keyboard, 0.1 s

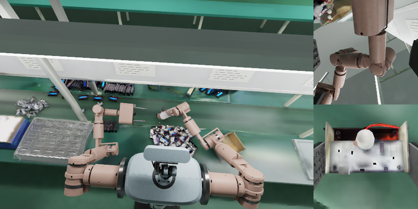R 75 1239 705, -22 87 44, 89 0 45, 70. L -68 1076 606, 99 10 -2, 7 -50 86, 82. Camera 1286, 2 84 54, 100 -2 0

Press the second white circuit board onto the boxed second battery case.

R> d18 r14 s6 q3 x41
